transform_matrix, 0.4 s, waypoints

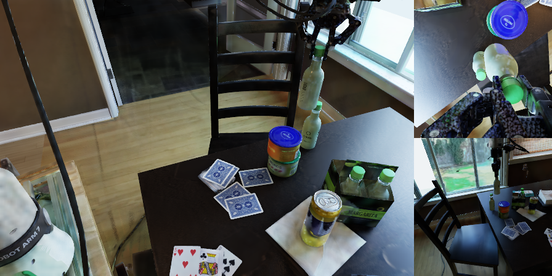R 711 -6 333, -1 2 -100, -62 78 2, 25. Camera 172 -406 623, 37 66 -66, 85 -52 -4
matrix: -0.782 -0.623 -0.008 0.711 -0.623 0.782 0.015 -0.006 -0.003 0.017 -1.000 0.333; gripper: 0.025

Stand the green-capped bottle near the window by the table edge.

matrix: -0.877 -0.480 0.013 0.723 -0.480 0.878 0.006 0.036 -0.014 -0.001 -1.000 0.215; gripper: 0.000
